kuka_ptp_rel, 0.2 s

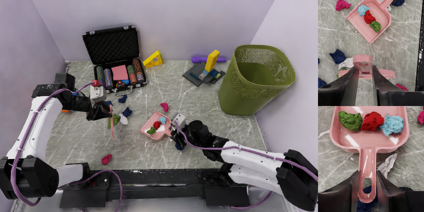R joints 48 60 16 12 -3 -4, 191 -84 70, 52 66 -53, 79 -61 2, 26. L joints 3 73 67 -72 59 74, 229 187 228, 15 -86 -49, -98 -18 1, 22. Camera -124 7 858, 52 -3 -86, -2 -100 2

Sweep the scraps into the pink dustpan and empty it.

R: PTP_REL {A1 -6.49, A2 9.14, A3 5.54, A4 1.43, A5 -9.61, A6 -5.77}
R: GRIP(0.0)
L: PTP_REL {A1 2.13, A2 -0.60, A3 -0.80, A4 1.09, A5 -0.22, A6 -0.97}
L: GRIP(0.0)
